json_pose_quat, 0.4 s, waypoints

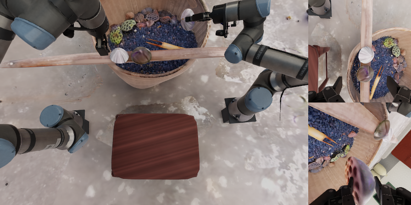R 373 -188 570, 29 83 -47, -52 55 65, 45. L 191 171 705, 24 0 -97, 97 0 24, 87. Camera -242 24 1282, 29 -2 -96, -8 -100 -1
{"right": {"position": [0.373, -0.188, 0.570], "rotation": [0.263, -0.170, 0.842, 0.440], "gripper": 0.045}, "left": {"position": [0.191, 0.171, 0.705], "rotation": [0.083, 0.701, 0.703, 0.085], "gripper": 0.087}}

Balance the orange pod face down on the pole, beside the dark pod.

{"right": {"position": [0.291, -0.067, 0.565], "rotation": [0.053, -0.038, 0.857, 0.512], "gripper": 0.005}, "left": {"gripper": 0.088}}
